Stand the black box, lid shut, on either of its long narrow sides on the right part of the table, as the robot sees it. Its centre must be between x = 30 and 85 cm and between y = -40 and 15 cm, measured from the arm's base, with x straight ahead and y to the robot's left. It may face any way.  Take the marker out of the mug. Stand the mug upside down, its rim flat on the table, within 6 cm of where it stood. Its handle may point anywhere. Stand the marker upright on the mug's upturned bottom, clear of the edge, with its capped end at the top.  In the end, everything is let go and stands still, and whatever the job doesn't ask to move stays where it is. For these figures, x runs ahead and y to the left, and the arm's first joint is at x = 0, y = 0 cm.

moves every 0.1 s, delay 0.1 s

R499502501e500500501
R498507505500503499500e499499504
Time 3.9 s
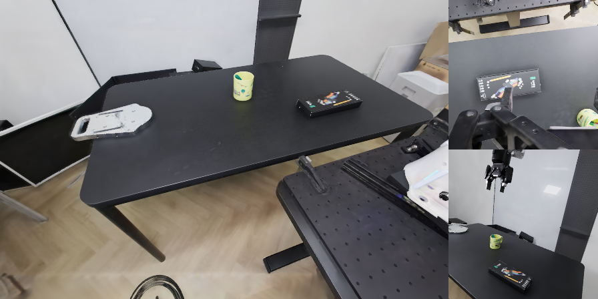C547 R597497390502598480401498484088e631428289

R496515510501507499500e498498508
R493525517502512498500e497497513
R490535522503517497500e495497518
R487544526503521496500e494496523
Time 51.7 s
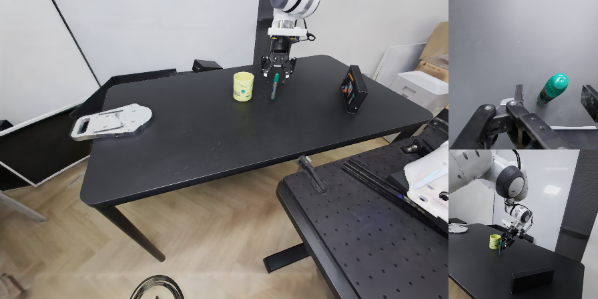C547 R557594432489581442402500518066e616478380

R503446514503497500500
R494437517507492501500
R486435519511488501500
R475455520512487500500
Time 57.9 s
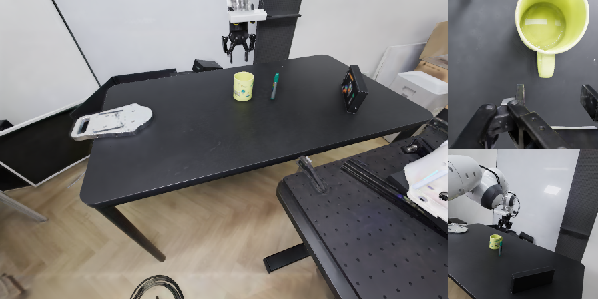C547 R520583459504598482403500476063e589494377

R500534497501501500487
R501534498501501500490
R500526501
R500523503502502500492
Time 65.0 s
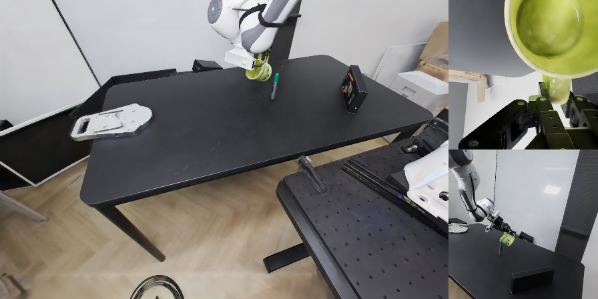C547 R550575463561553559430501571018e570469349

R494507503514506486490
R493507504513504487490
R493506503511502488490
R494506503510501489490
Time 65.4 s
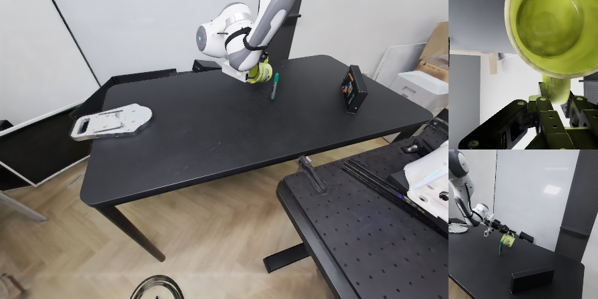C547 R549576462571536560435501576018e563480348

R494506502509501490490
R495505501508500491490
R495506501507500492490
R496506501506500493490
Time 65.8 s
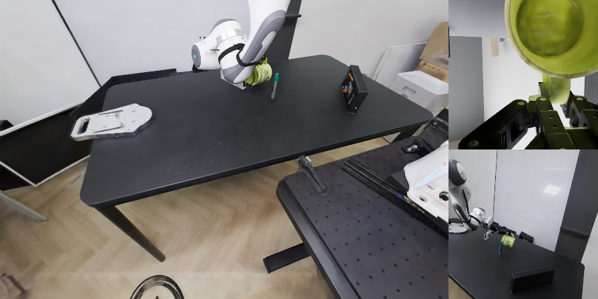C547 R547577461575523562436500577018e558489346

R498509502504500495490
R500511503502499497490
R501510503
R502509502
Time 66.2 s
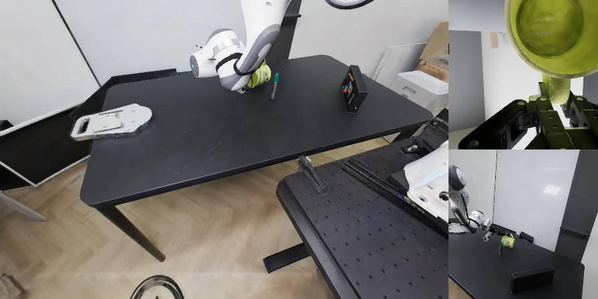C547 R546579461575519563436500577018e557494346

R502510502
R502510502
R503511502
R503513502
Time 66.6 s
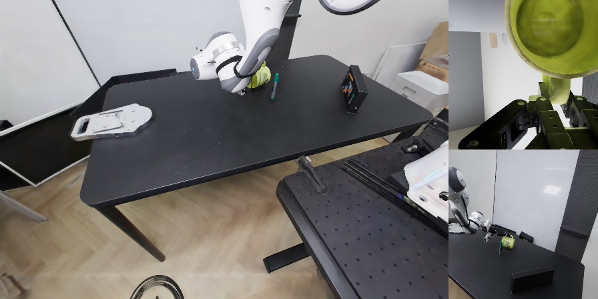C547 R546581461575518563436500577018e557496346

R503512502
R503510502
R503508502
R503507502
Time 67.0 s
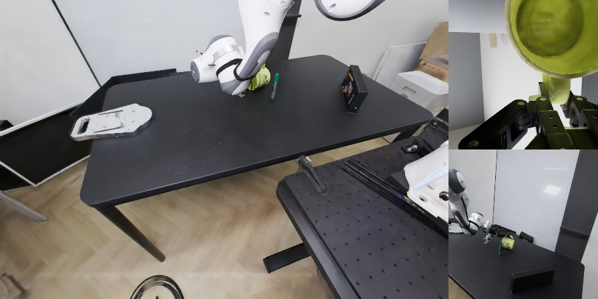C547 R545582461575518564435500576018e557497346

R504507502
R504507501
R504507501
R503507501
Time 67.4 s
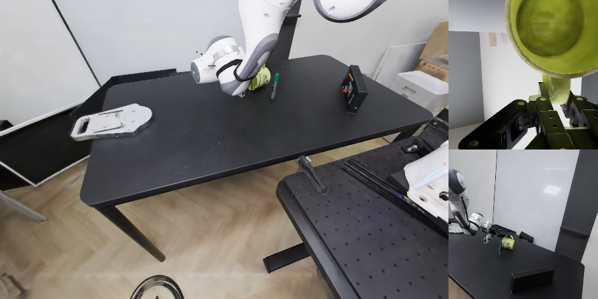C547 R546582462575517564435500576018e557498346

R502507500
R501506500
R501506499
R500506499
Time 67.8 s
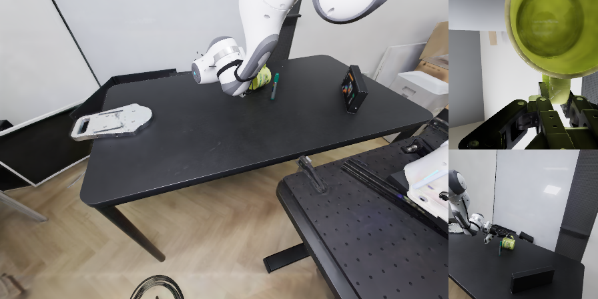C547 R546582462575516564436500576018e557498347

R500506498
R500506498499500501516
R500506498499500501516
R500506499499500501516
R499502500500500500508
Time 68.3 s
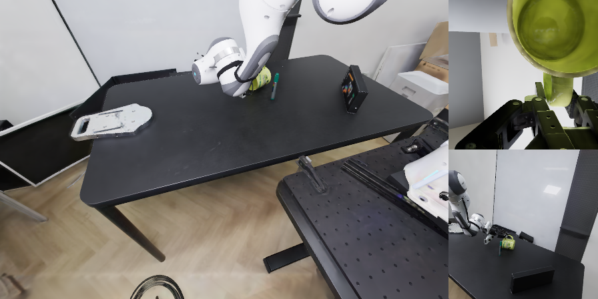C547 R547585462575517563436501577034e557499347

R498496501
R496494500
R497494500
R499495499
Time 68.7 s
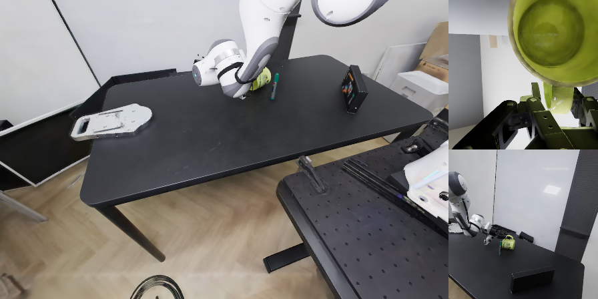C547 R546585462575517564435500576034e557499347

R501496499
R501496498
R501496498
R501497498498501502500
R501498498496501504500
R499501497491501510500
R499504496486500515500
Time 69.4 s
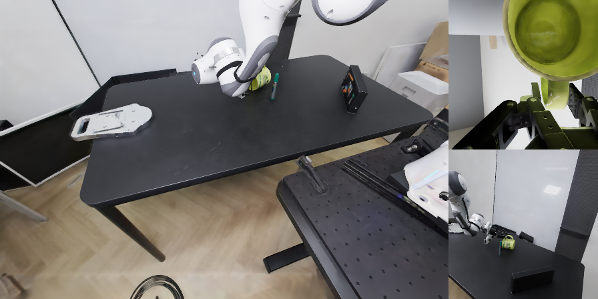C547 R545584462575520563436499577034e558497348

R499506494482500519500
R500506492479500521500
R501506490478500522500
R501506488478500523500
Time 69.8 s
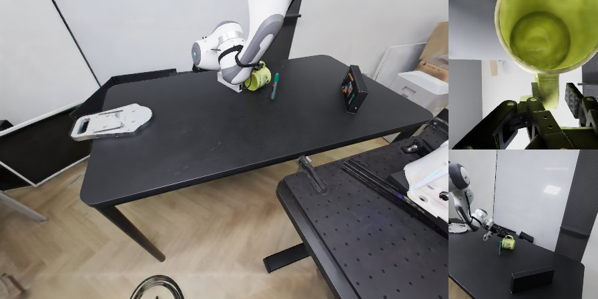C547 R544586463570539559436498577034e561489350

R501505488478499522500
R501504488479499522500
R501503488479499522500
R501503488479498522500
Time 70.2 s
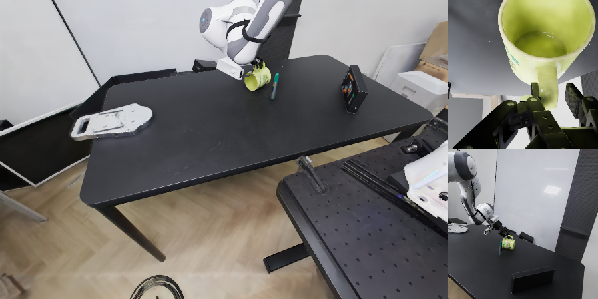C547 R544587463557566548437499578034e570477355

R501502488479498522500
R501502488480498522500
R500501488480498522500
R500501489481498522500
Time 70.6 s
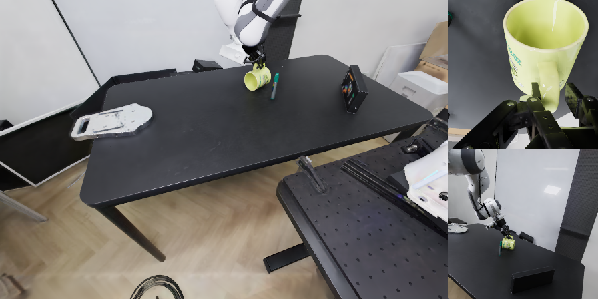C547 R544588462541585533437500578034e580470360

R499501489481498522500
R499501490481498522500
R498501490482498522500
R498500491482498522500
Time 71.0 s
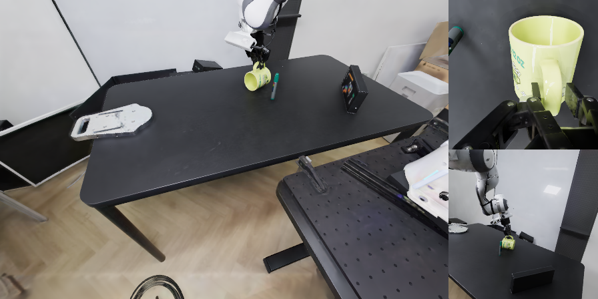C547 R544588461523595518437500578034e589467365

R498500492483498522500
R497500493483498522500
R497500494483499522500
R496501495482499522500
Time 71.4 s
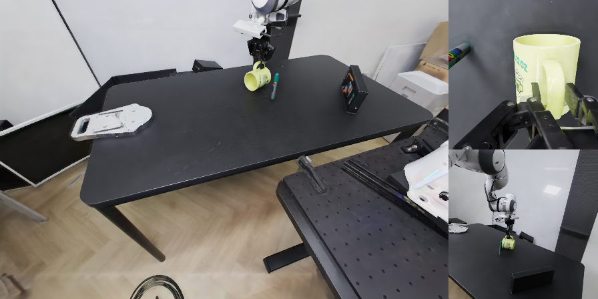C547 R544587460502600502437500578034e600466370

R496502496482499522500
R494502498482499522500
R494502499482499522500
R493501500482499522500
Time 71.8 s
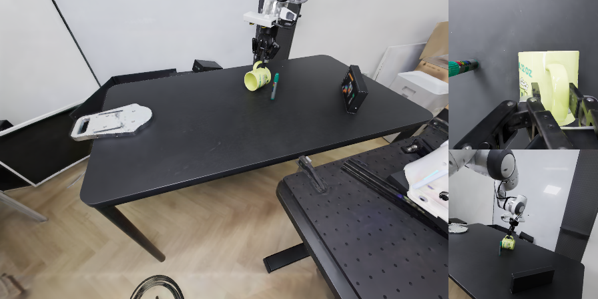C547 R544586458481597484437500577034e609469375

R493500501482499521500
R493500502483499521500
R492500503485500519500
R493500503487500518500
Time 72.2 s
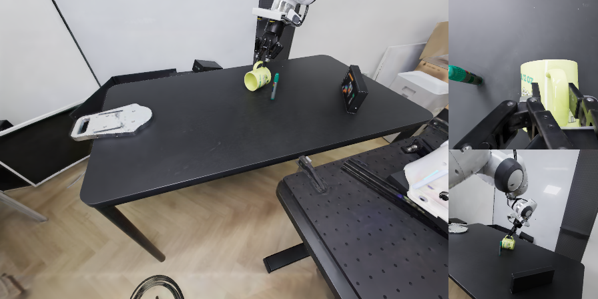C547 R544585457461586467436501577034e617477380

R493501503489500515500
R494500502490500513500
R494501502492500510500
R495501502493500509500
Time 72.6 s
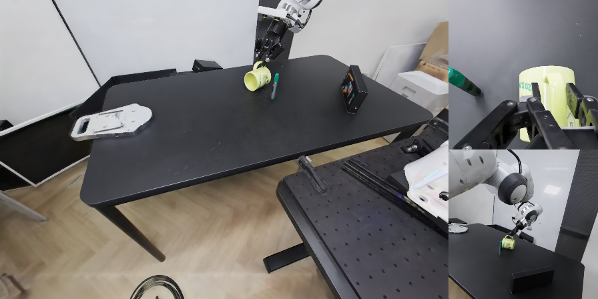C547 R543584458453578460436500577034e619484383

R496501502495500506500
R497502501497501505500
R498502501498501503500
R499501499498500503500
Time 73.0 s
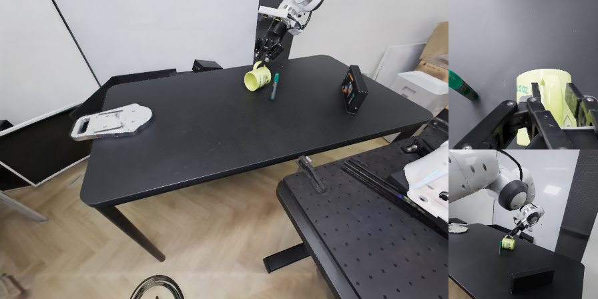C547 R542584458449575458436500577034e620488384

R499501500
hold
R500502500
hold
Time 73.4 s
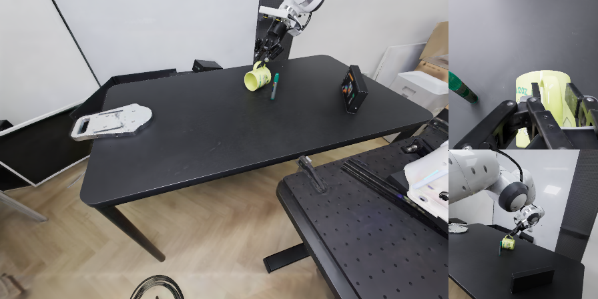C547 R542584458448573457436500577034e620489384

hold
hold
hold
hold
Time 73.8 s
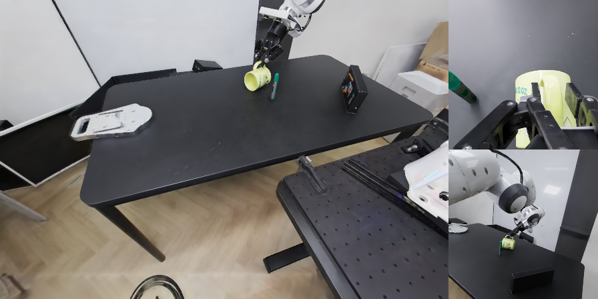C547 R542584458447573456436500577034e620490385

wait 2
R501500499500500499466
R501500499500500499466
R501500499500500499469
R501500499500500499479
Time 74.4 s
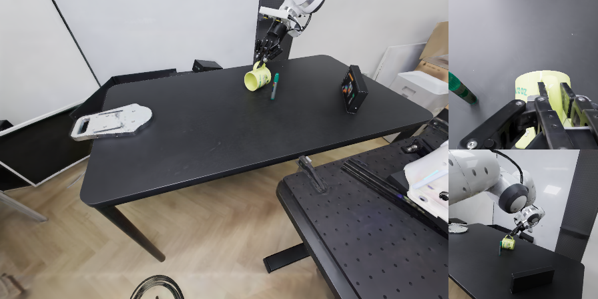C547 R542584458447573456436500577018e620489385

R501500499500500499482
R501500499500500499482
R501500499500500499482
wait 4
R498500497502500496490
R496500495505500494490
R490499490510500488490
R485498487515501482490
